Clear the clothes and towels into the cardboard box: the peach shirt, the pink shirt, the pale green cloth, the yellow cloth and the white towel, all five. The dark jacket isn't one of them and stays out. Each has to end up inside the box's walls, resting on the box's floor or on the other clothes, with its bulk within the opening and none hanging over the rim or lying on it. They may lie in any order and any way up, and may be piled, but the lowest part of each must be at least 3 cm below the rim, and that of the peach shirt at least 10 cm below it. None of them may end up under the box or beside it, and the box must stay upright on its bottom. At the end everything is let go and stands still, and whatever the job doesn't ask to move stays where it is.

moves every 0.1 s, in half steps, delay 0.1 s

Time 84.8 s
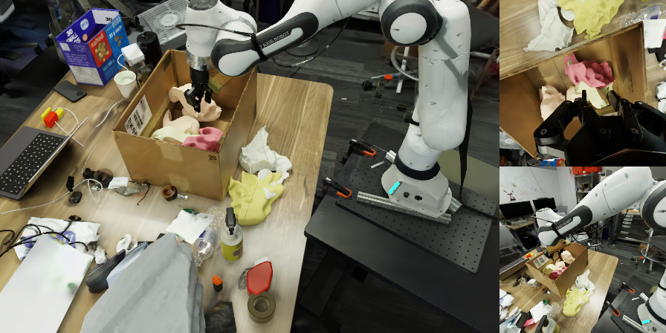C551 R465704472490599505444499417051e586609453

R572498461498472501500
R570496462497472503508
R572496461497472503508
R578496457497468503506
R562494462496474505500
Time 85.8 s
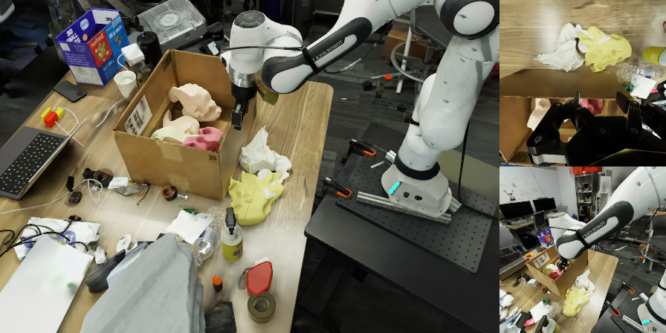C551 R494707458492600506476504403070e610599445

R535538467494484505500
R536558465494486505500
R522544469494490505500
R509550476494492505500
R499556481494494507500
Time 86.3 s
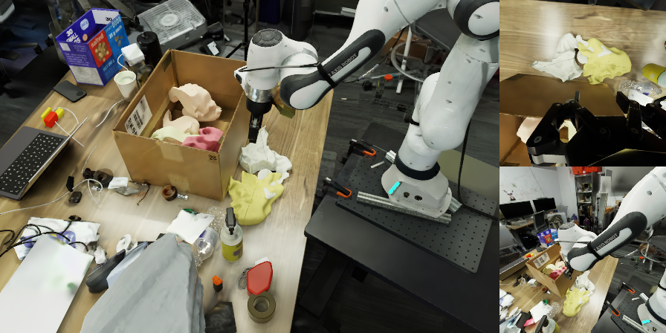C551 R504716454492600506483504402071e614598444

R496572484494496507500
R489562486494496505500
R487572488495496503500
R483578489
R482584490
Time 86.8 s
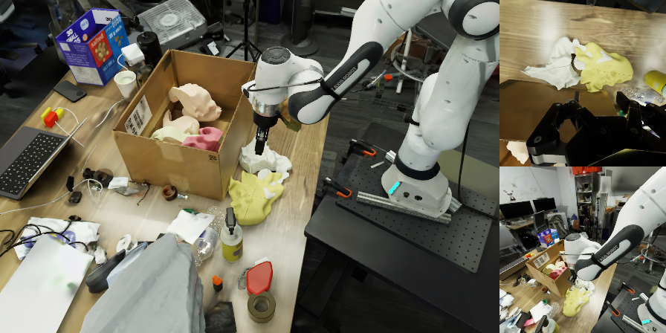C551 R508728452491600504484502401071e611598444

R480574492
R477566493
R476558497
R475550499
R475544501
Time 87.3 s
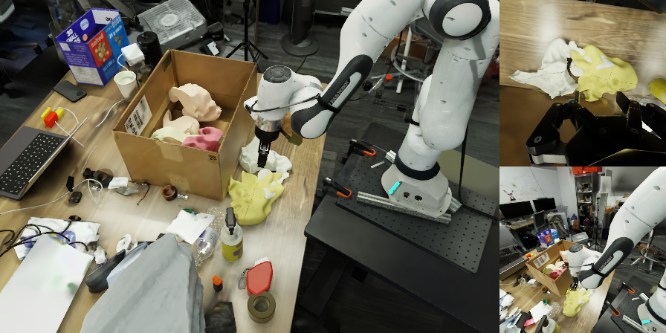C551 R509741450491600503486502401071e603600447

R476538503
R475532505
R475528505
R474526505
R474524505
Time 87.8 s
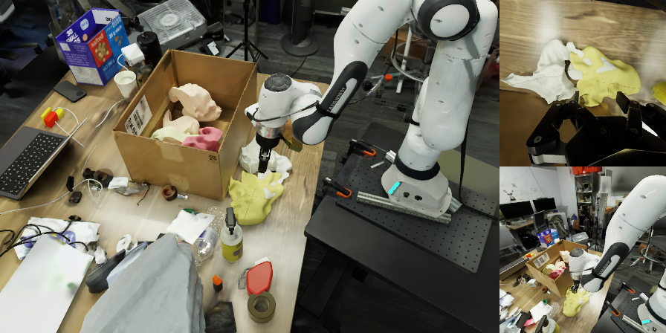C551 R510747449491600503486502401071e599602448

R474524505
R474520505
R474514505
R474510505
R474506505
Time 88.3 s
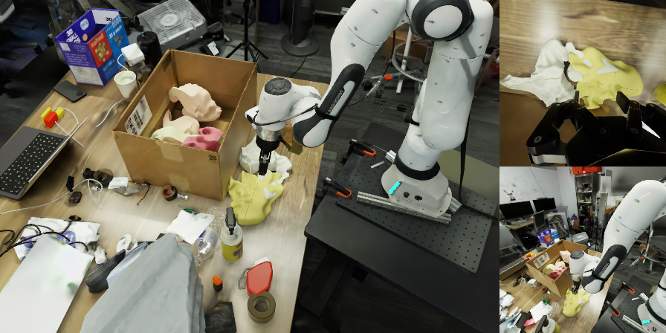C551 R510750449491600503486501401071e596603449

R474506505
R474506505
R476506503
R479504502
R483502501
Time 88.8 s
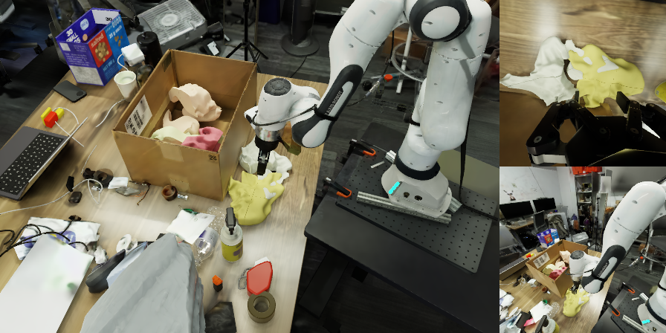C551 R509750450490599503485501401071e595604449

R489502501
R496500501
hold
hold
R504498499
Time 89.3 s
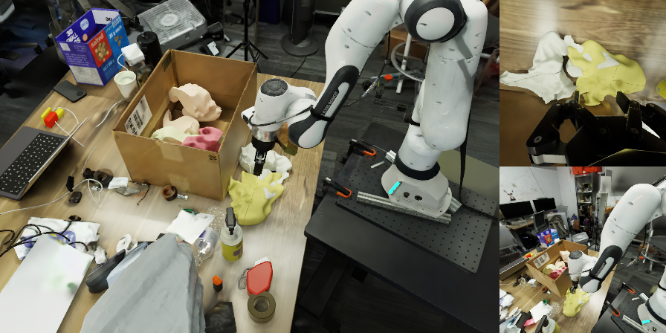C551 R506751450490599503485501401071e593605449

R504498499
R504498499
R504498499
R504498499
R504498499
R504498501
R489524501501500504500
R475550501503498509500
R470556502503498509500
R467578498502498509500
R458590500501498511500
R458578500501500511500
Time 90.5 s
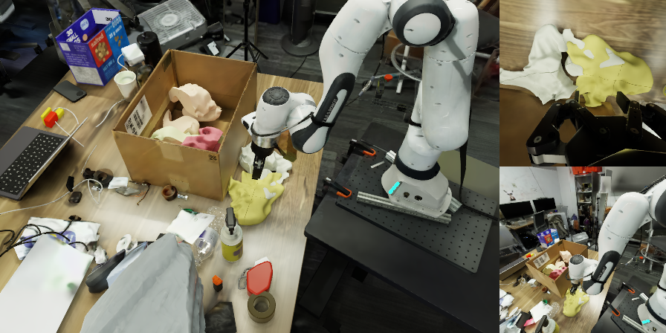C551 R504758450485599505486503401071e587608449

R466586500500500506500
R471592500
R475578501
R479576502
R480572502
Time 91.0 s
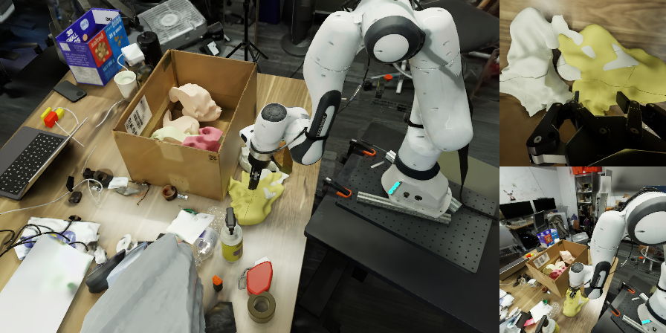C551 R501772450483598505486503401071e575617448

R482562503
R484554504
R484540504
R484528504
R487518502501500504460
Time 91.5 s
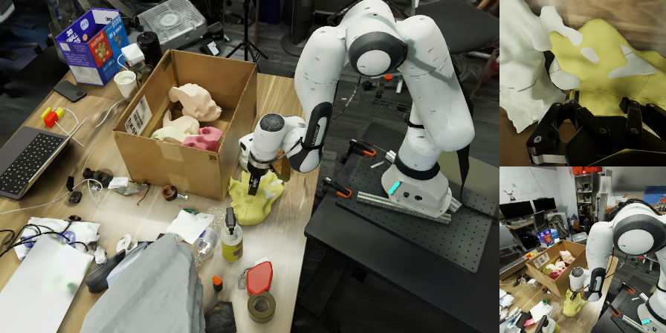C551 R501781450483598505486503401071e568623446

R487510502499500504460
R489508501499500504460
R489508501499500502460
R491508502499500502460
R493508502499500502460
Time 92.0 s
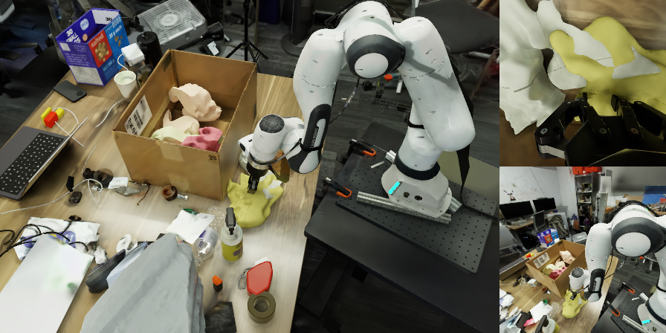C551 R500781450482598505486503401045e567624446

R496508501499500502460
R499508502500500500460
R501506502
R501506502
R501506502
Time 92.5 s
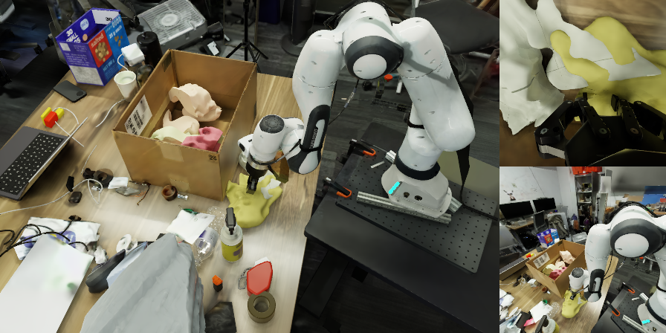C551 R499782450481598505486502401044e567624446

R501506502
R513486500
R522468496
R535438494
R547410491
R547374491
R545350490
R543336490
R544332492
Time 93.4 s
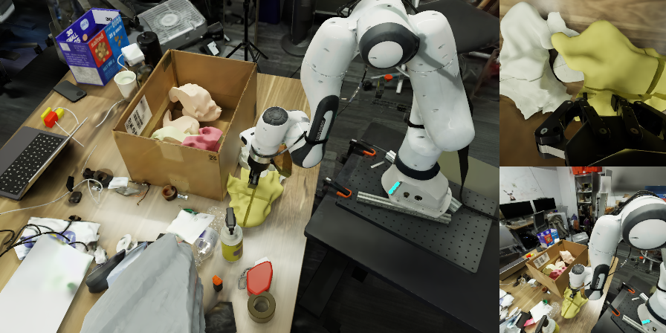C551 R500770449480598505486502401044e575617446

R549334498
R551340498
R551382498501496496490
R549422496499494496490
R545458495499494496490
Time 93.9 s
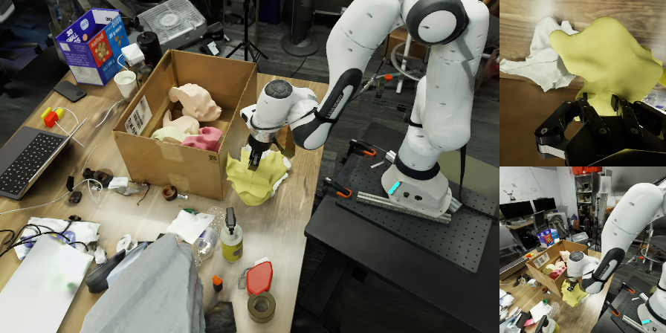C551 R501746449480598506484503401044e594604447

R541478496499494496490
R537484496499496496490
R532484497499496496490
R525480499
R515478498
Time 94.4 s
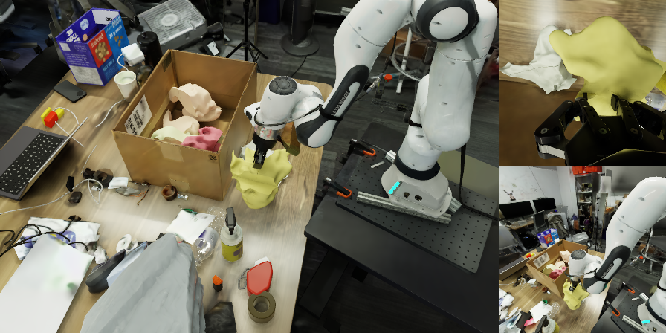C551 R505745448482598505485502401044e599602447

R508482500
R502490499
hold
R498504501
R496506501
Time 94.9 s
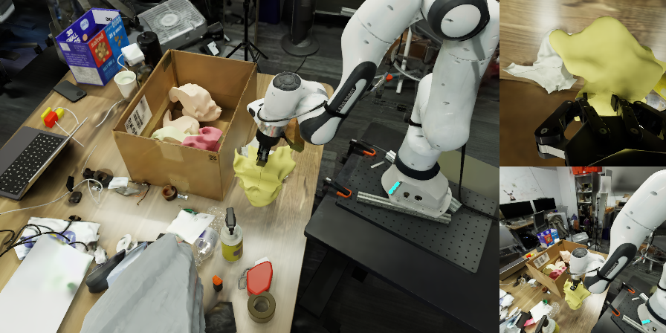C551 R507742448482598505486503401044e603601446

R496506501
R494506500
R494506500
R494506498
R494506500
R494506500
R494504500
R492502500
R492500500
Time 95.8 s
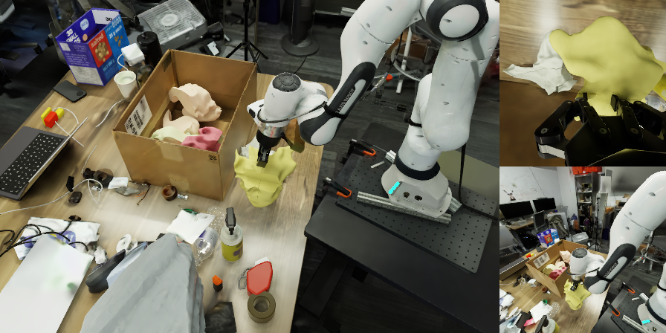C551 R507743448482598505486503401044e602601446

R494498500
R496498501
hold
hold
hold
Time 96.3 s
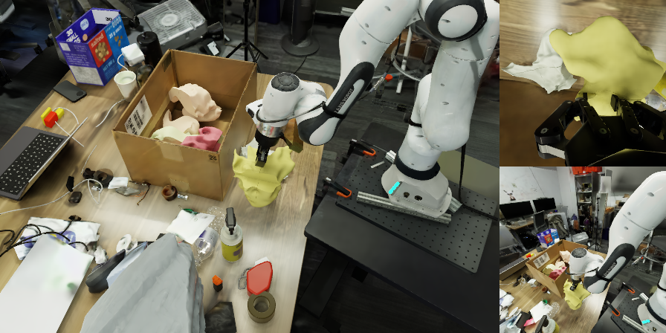C551 R506742448482598505486503401044e603601446

hold
R500452500
R500406500
R504362499
R511330497
R520318496
R525320495
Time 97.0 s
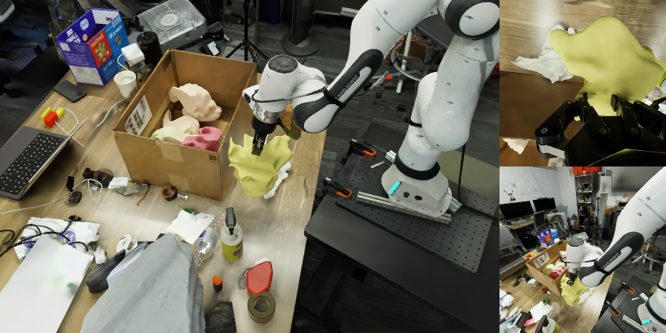C551 R503726449481598505485502401044e612598444

R525326493
R525334493
R520338498
R515340500
R493354523
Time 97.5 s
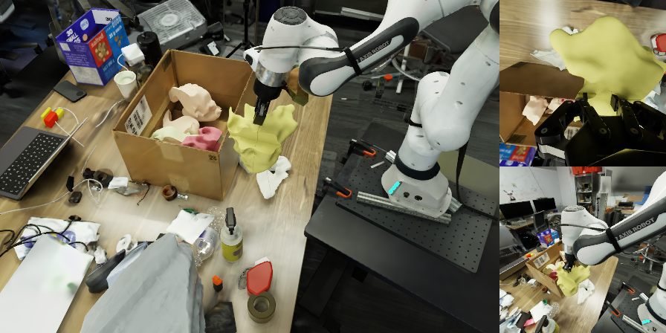C551 R504694449480598506485503401044e630596441

R474368546498500493490
R457412566497502491490
R445450579497504489490
R436480581495506488490
R449498560497504489490
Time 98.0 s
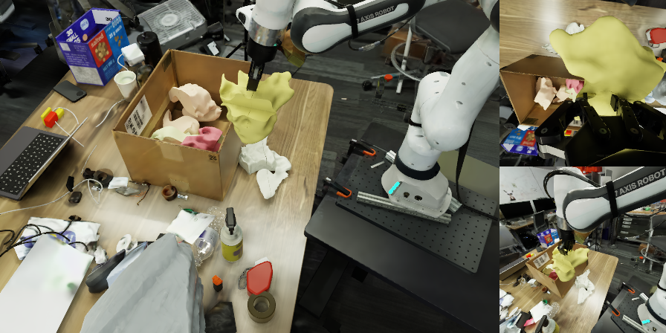C551 R499673458481598505484502401044e630596442

R447504559497504489490
R446502561497502489490
R441496570497504489490
R454496557497502491490
R451496560497504491490
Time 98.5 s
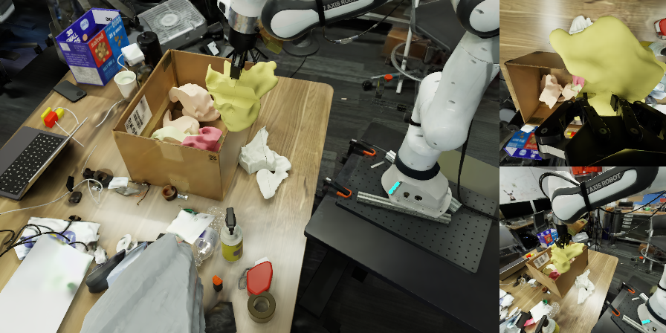C551 R489674470485599504482502402044e617597446

R447496564497504491490
R441496570497504491490
R452496557498502491490
R449498560498502491490
R446496563497504491490
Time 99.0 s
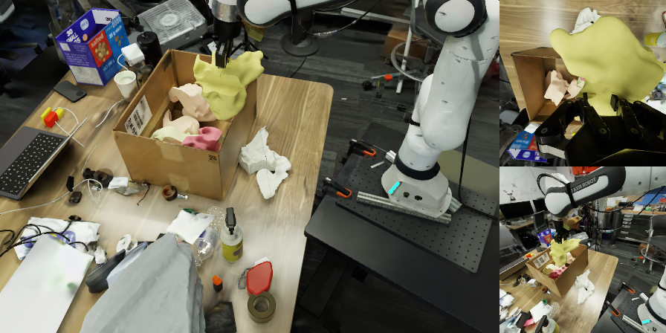C551 R479674481488599504480501402044e604601450

R441494572497504491490
R451494560496504493490
R447498564498504493490
R445498565498504491490
R439498571497504491490
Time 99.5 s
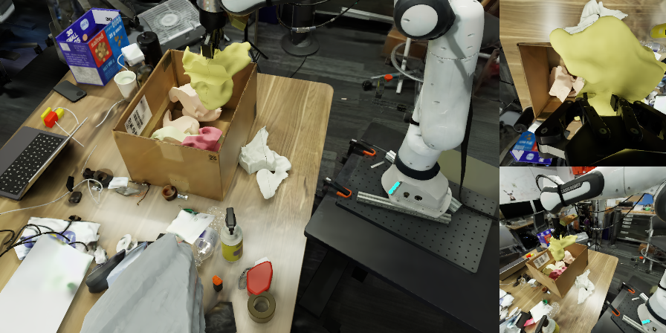C551 R470674492491600503478501403044e591606455

R449498558497504491490
R449514560498504493490
R448530562498504493490
R445540565498504491490
R457532552498504493490
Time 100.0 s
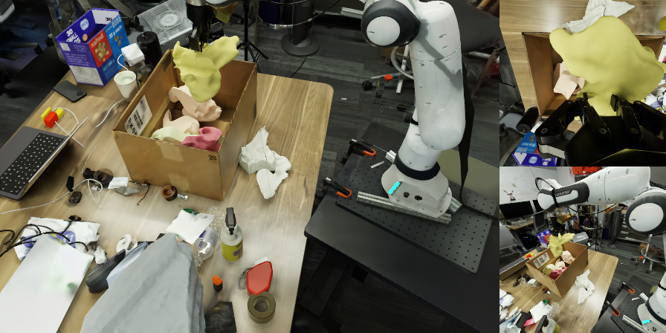C551 R461677502494600502476500403044e579616460

R468548538
R479562527
R487574521
R490556518
R496562513
